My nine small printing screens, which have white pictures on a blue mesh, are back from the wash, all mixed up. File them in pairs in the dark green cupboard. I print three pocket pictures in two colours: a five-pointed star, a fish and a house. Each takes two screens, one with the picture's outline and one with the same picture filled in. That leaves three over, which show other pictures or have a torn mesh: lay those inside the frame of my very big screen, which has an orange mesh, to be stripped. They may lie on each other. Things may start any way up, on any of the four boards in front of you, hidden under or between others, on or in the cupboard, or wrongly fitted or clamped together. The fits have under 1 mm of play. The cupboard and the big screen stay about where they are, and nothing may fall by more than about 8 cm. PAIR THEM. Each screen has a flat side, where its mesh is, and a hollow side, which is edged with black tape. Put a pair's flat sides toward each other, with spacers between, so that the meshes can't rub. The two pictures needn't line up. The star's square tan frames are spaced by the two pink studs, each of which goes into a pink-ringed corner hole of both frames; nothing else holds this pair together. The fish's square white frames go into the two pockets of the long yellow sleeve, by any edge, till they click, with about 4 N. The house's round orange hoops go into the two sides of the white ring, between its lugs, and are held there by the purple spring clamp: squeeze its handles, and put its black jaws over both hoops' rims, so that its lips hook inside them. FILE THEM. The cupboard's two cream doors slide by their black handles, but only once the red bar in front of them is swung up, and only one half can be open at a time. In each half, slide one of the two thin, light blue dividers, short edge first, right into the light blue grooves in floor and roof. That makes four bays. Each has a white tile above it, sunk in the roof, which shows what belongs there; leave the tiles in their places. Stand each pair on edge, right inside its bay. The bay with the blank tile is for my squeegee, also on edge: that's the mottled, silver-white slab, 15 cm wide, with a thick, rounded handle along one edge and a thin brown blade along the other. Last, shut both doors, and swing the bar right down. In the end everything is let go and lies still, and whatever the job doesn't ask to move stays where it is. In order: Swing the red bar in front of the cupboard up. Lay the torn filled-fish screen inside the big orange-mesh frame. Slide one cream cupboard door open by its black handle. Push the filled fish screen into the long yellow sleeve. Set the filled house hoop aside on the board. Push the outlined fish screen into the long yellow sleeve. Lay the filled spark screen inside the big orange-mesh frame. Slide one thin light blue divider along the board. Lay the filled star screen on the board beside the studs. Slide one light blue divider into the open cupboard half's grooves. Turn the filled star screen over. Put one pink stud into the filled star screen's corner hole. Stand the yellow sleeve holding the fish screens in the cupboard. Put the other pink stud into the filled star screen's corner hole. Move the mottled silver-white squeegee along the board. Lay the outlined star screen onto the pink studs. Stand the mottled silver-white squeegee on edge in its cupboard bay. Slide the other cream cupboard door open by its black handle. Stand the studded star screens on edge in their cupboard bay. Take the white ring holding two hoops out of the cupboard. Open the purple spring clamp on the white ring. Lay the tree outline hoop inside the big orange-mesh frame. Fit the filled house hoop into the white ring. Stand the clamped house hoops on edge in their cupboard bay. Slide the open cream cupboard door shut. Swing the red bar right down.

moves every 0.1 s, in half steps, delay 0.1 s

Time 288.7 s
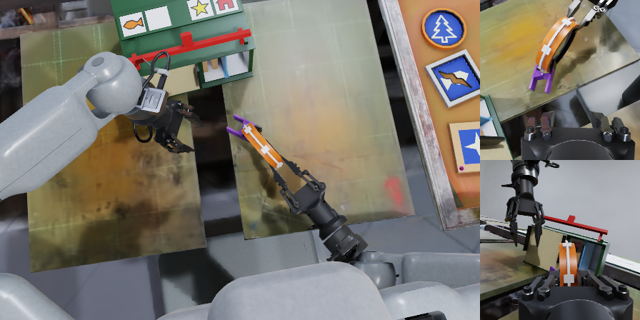C577 R518759313433504575571474565027e643708249 L480762324545589496472510405056e388678267

R522510465508490489490 L578524508510514514500
R516504474507492493490 L556518507507510509500
R513506480505494493490 L538512504505508507500
R510506489 L516508504e520486513
